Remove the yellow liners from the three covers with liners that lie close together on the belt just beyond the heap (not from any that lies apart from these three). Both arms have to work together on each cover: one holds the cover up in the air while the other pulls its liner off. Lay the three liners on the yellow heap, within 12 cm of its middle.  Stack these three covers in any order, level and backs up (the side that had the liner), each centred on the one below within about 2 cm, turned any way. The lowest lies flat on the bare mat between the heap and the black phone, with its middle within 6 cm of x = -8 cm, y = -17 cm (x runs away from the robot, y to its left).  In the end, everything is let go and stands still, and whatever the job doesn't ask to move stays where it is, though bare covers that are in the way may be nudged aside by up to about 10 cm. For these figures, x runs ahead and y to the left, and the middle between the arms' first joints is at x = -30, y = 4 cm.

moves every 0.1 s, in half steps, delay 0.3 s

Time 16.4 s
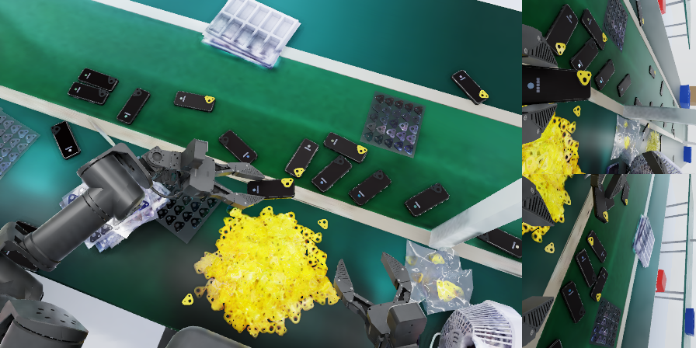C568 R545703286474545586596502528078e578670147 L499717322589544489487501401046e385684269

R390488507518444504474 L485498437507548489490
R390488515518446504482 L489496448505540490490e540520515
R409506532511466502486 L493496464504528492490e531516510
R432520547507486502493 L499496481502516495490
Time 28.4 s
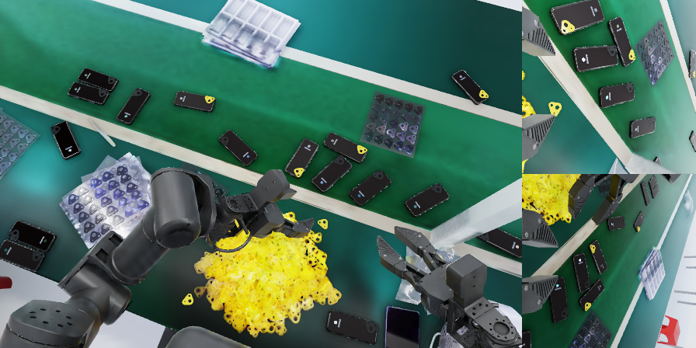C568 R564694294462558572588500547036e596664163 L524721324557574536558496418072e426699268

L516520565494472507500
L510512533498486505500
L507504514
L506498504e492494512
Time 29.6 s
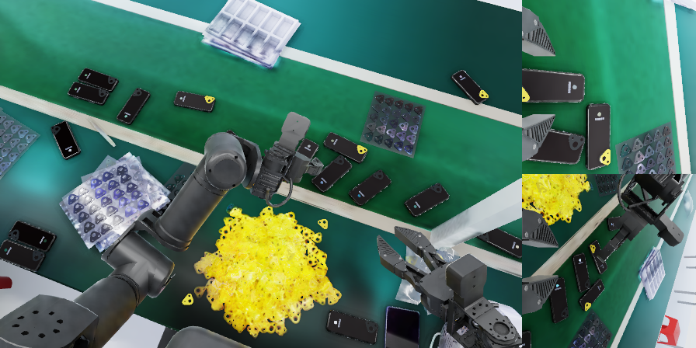C568 R564694294462558572588500547036e596664163 L526728353528582550587500450072e443692279

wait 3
L505506509500502500500
L508514516
L509532531500504500494
L515546535500506500494e476472543
L505542524501504504495e474478533
L495532508
L497516499501500502460
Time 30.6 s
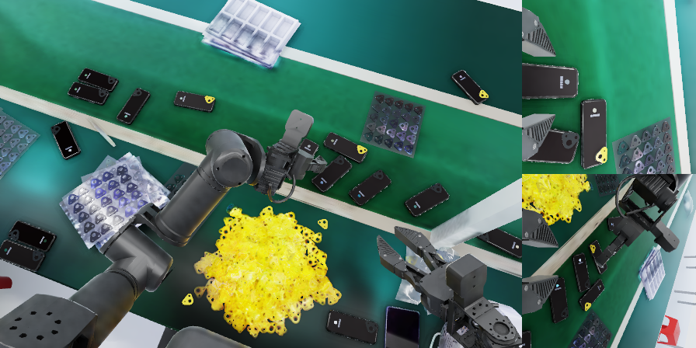C568 R564694294462558572588500547036e596664163 L530733358532582548585498448068e442690282

L494508502500500500460
L494506502500500500460
L494504502501500502460
L494504502501498502460
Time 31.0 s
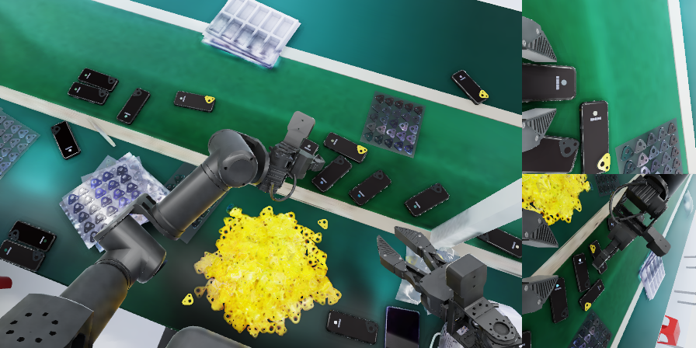C568 R564694294462558572588500547036e596664163 L530737359531582549585499447046e440688285

L494504502501498502460
L496504500
L496504501
L496504501
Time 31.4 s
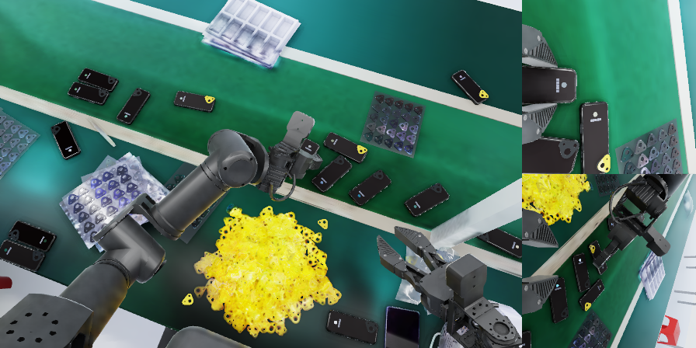C568 R564694294462558572588500547036e596664163 L530737359531582549585500447046e440688285

L498504501
L498502501
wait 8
L498492501
L498480501
L501448497
L509418496500500494490e499482520
R492502501506502498500 L511406472498486477490e484514487
R483504500509502496500 L494416451498470467490
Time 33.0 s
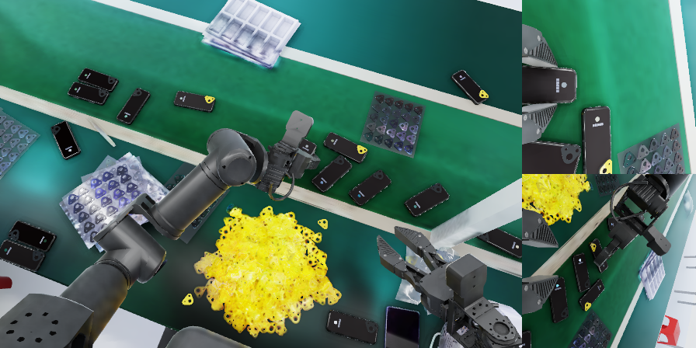C568 R564694294462558572588500547036e596665163 L527735358527583548585502448046e439689284

R453514494521500492500 L495450423493464458490
R438520493531502486500 L494466417492462456490
R405534484539502485500 L489476414492462456490e457556390
R391538483546502481500 L491476414492462456490e453544392
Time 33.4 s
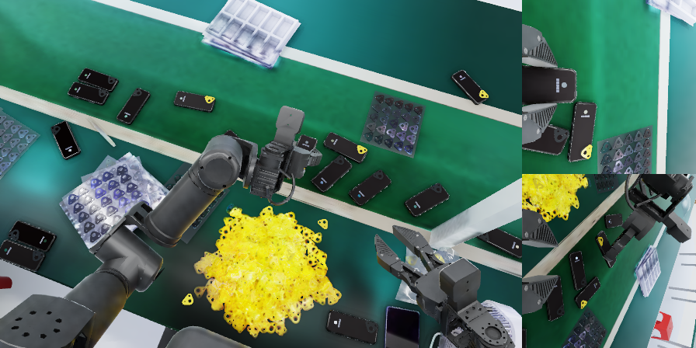C568 R562693295467552579589489545036e592666159 L527720350534578553592483465046e436695275

R376546478545500483500 L489480414493464460490
R382548480545502483500 L497478412493466458490
R386544492547502482500 L499478423492472462490
R388540503546502481500 L499482434493476469490e479504431
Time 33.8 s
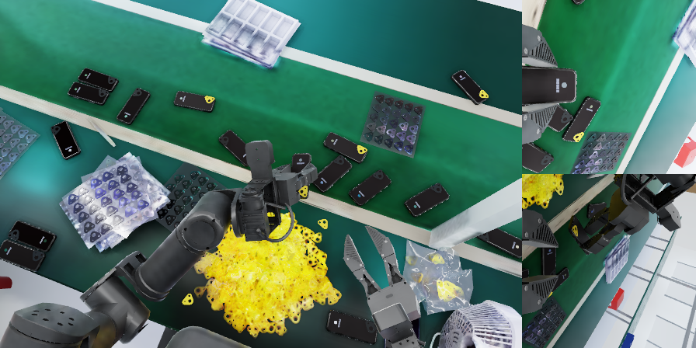C568 R544697294476525594585459532036e581672151 L522716335538570561589456494046e430705253

R426532536528502489500 L499484458496484478490e471500474
R458522565512500498500 L503488469498494488490
R486502561507500497500 L504486488499496492490
R492500541 L505488496500498494490e482498526
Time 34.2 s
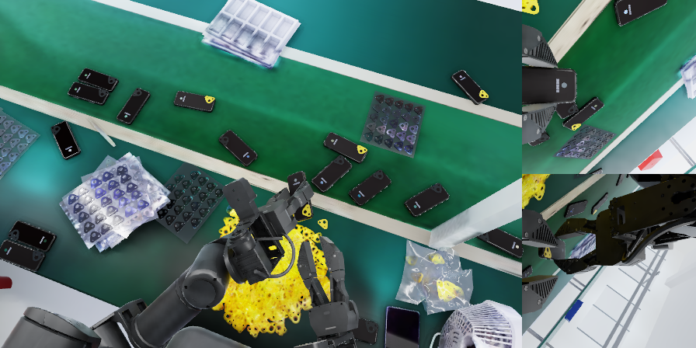C568 R524705296480499598579441516036e571683155 L521714323540564565578439512046e427707236

R499500520 L506488500e482498532
R498500507 L506488500
L506490498
L504490500
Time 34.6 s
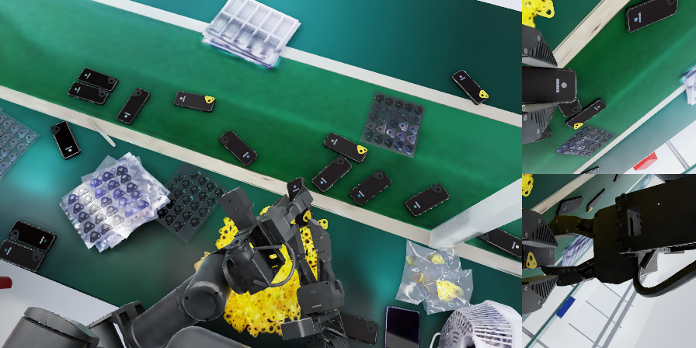C568 R522705305480496598579440514036e566690162 L520714322540564566576437515046e424707236

L504492500
L503492501
L502496499
hold
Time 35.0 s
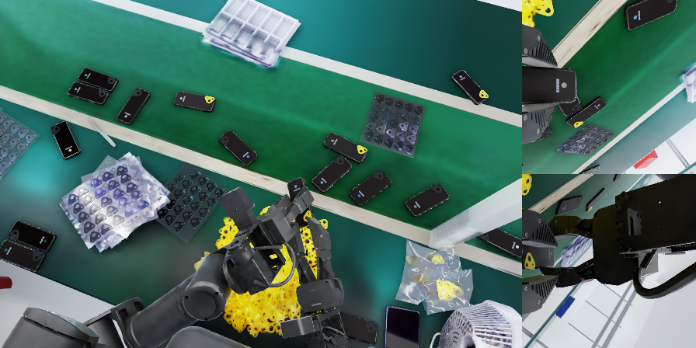C568 R522705305480496598579440514036e566691163 L521713322541563566576436514046e424707238

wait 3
R508508510
R516514520498498501500
R517514517
R517510511
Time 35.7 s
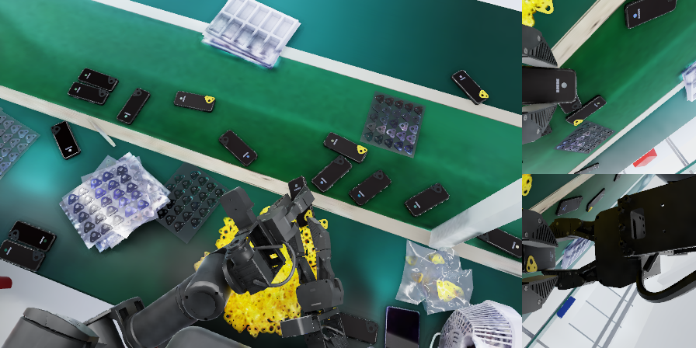C568 R523706305480497598579440514036e566691164 L521713322541563566575436514046e424707238

R510508503
R509506501
R509504501
R507504502
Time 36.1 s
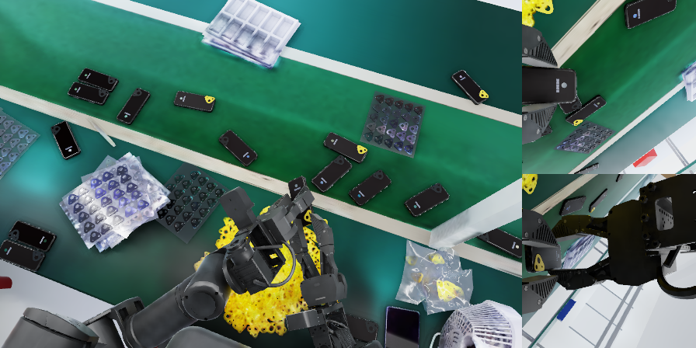C568 R524708308478497598579441516036e567692166 L521713322541563566575436514046e424707238

R507504502
R507504502
R507504502
R507504502
R507504502
R504502500
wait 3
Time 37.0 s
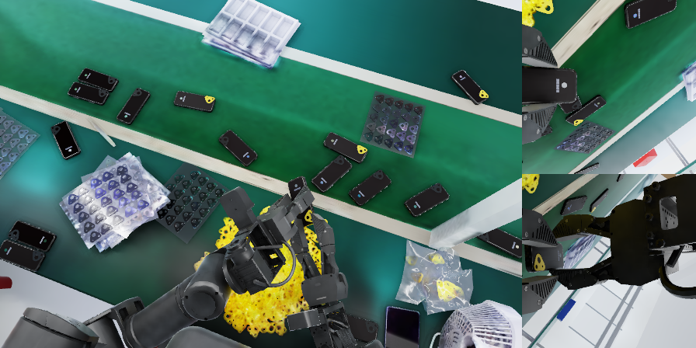C568 R525709308478497598579440515037e567691166 L521713322541563566575436514046e424707238

hold
R502500499500500500494
R502500499500500500494
R501498502500502500488
R501498502500502500488
R500496500500500500488
R498496501502500499488
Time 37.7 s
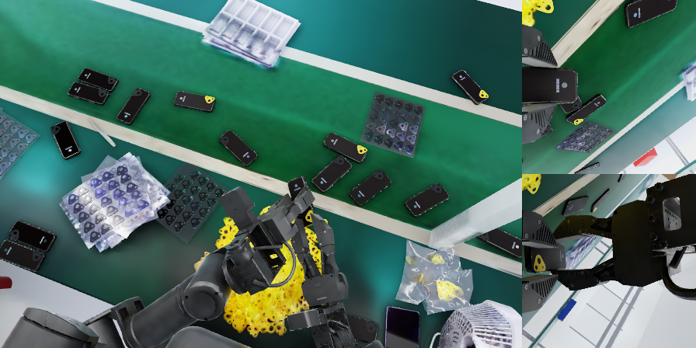C568 R525709308479497598579440515032e567691166 L522713322542563566575436514046e424707238

R496498500501498502488
R496498500501498502489
R496498500500498500489
R496498500500500500494
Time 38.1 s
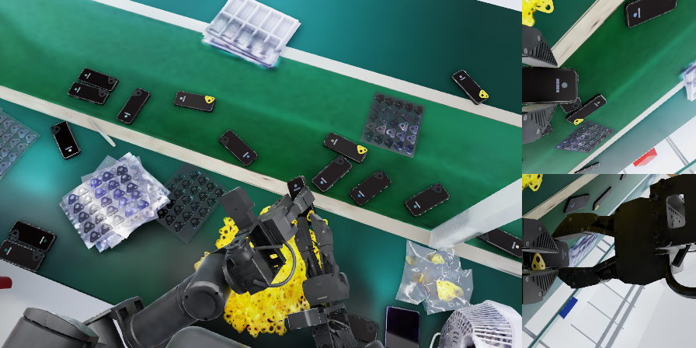C568 R526709308480497598579440515020e567691166 L521713322542563566575436514046e424707238

R497498499500500500494
R497498499500500500494
R497498499500500500504
hold
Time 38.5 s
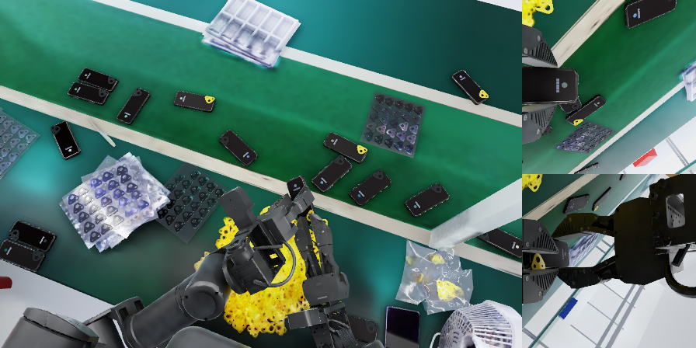C568 R526709308480497598579440515020e567691165 L521713322541563566575436514046e424707238

hold
R494494489
R491488482
R498492460490500508500 Le485498527
R507498444478502517500 Le481496535
R501514440467504525500 L501498502503506503490
R492526445460506530500 L498500501503510503490
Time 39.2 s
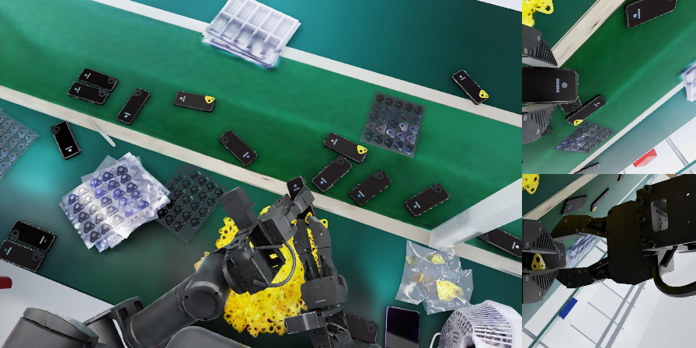C568 R525707304480499598580442516020e567689161 L521713321541563566575436515046e423707239

R482532453456508531500 L492498507505518507490
R477534462455508534500 L489498506505524509490
R474530465458508535500 L484492515511532511490
R477530468459508533500 L483494513512538515490e422464578
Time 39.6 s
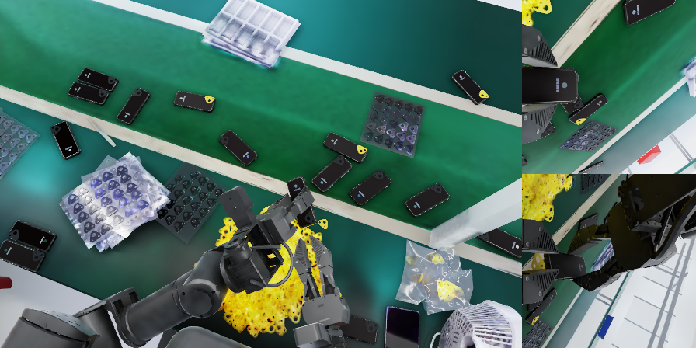C568 R524713293482524595590465526020e565684151 L521713321545564563578438507046e417705245

R483536477469506525500 L477492519515538516490
R488538485477506519500 L480492516514540514490
R495538491486504509500 L477494519513540517490
R500526500 L476496522513540517490
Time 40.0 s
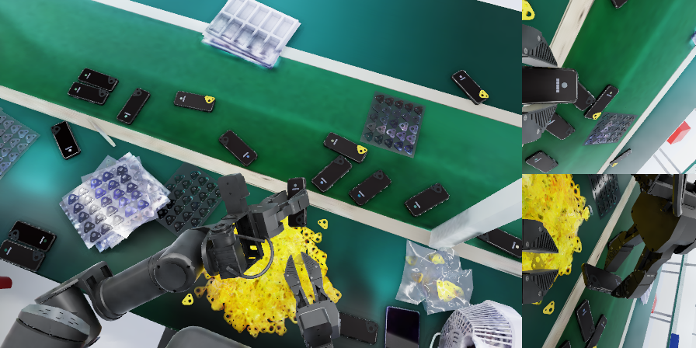C568 R519721286479546586596495527020e558684148 L520713322556564554581445481046e405700257

R501516502500500500517 L477496524513540517490
R499506503500500500517 L474498522513538517490
R499488498503500501513 L475496524513538517490e481448556
R502478493503500501505 L475496524513538517490e491450555
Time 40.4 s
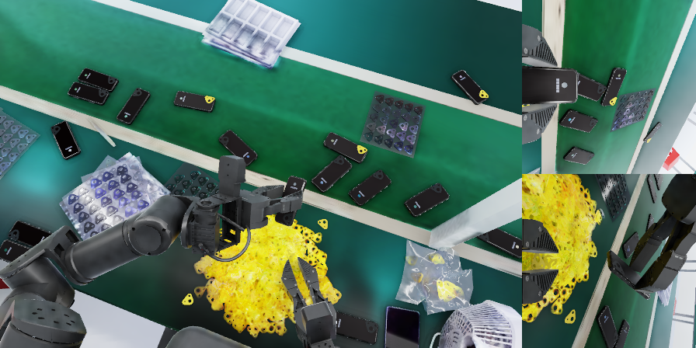C568 R519728285478551583597500525023e554685148 L517713322564566539575456451046e395690270

R509452484 L476492528515536516490
R515432477497498499500 L476494528515536516490
R551422494497492499500 L479494523512538515490
R584422513497488499500 L478494526513538517490
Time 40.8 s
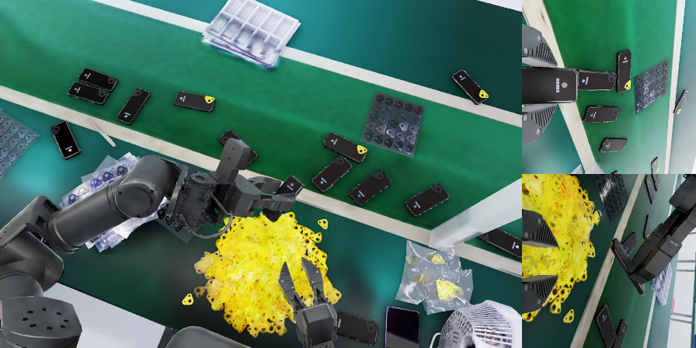C568 R519723284478550584597500525035e556684147 L514712324567570525560469426046e393680281

R621428534500488494500e553520551 L479492525511530513490
R627430542500488494500e567524571 L484490521510524509490
R636434545498488490500 L487496516507516508490
R633432546501488491500 L490496514507510506490
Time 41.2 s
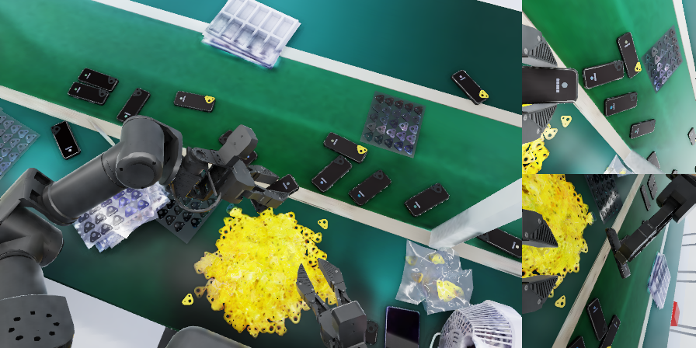C568 R531710283469553579594504535035e563683151 L511712326565575511538480410046e395672290

R616440542502492493500 L497496503503506503490
R595454533498494494500 L504496492503504501490
R562468522499494496500 L519498465503508503490
R542478516e537476514 L531500446506512504490
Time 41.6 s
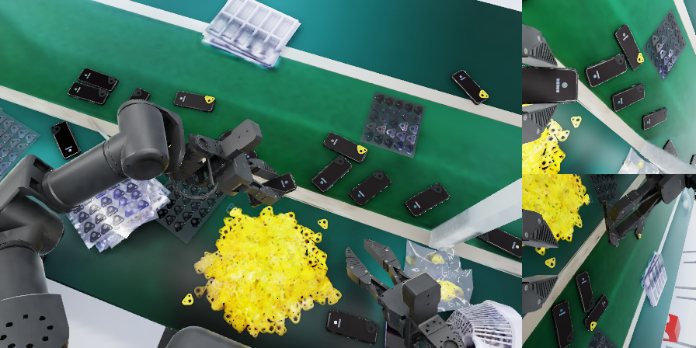C568 R555699290463556574590501544035e577685164 L510712326562578507529485406046e397669293

R517490506 L547500420506518504490e532498518
R510496503 L553502408507522506490e544496522
L556504398507524508490
L558504397507524508490
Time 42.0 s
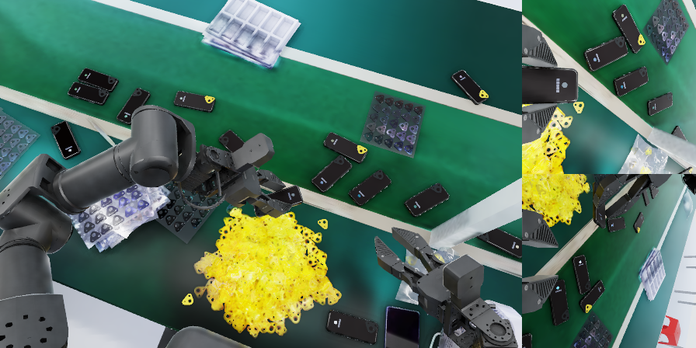C568 R564694293462558572589500546035e585682169 L516713315560580503522488403046e403670295

L559504395507524508490
L556506398507524508490e579486522
L556508400505524509490e581474523
L554510405508522510490
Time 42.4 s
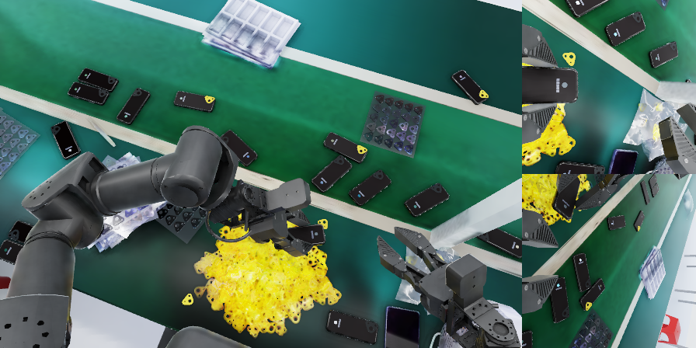C568 R564694293462558572589500546035e585681169 L528714292555583497504494400046e418672298

L555512401506522511490
L553514401506522511490
L552528412505518509490e589464499
L553542418505516509490e583462493
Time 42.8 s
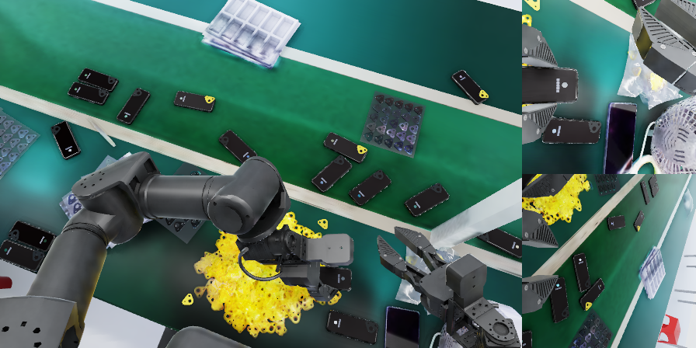C568 R564694294462558572589500546035e585681169 L541715269549586490485498401046e438670299

L540558453507506508490
Re507492495 L531566475
Re507490495 L515556494
L506538498e502482510
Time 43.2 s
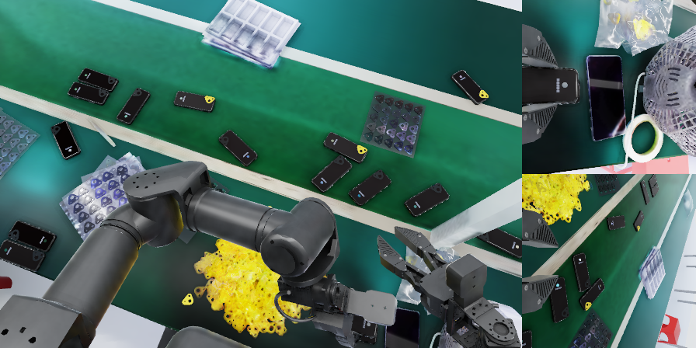C568 R564694294462558572589500546035e586681169 L553721250545589488472501404046e455667297

L501522508e496474518
L494514519
L494508517
L496508517
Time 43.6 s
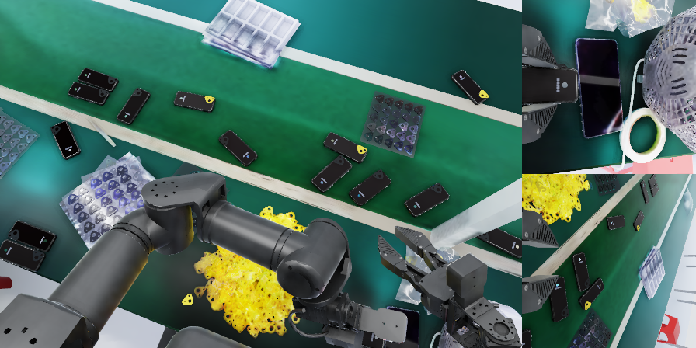C568 R564694294462558572589500546035e586680169 L556728247544589488473500404046e460668294

L496508517
L496508517
L495506515
L497504510
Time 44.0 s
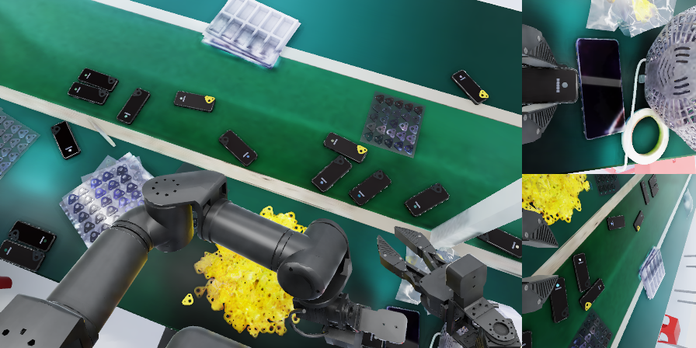C568 R564694294462558572589500546035e586680169 L556728247544589488473500404046e460666295

L500502504
hold
hold
hold
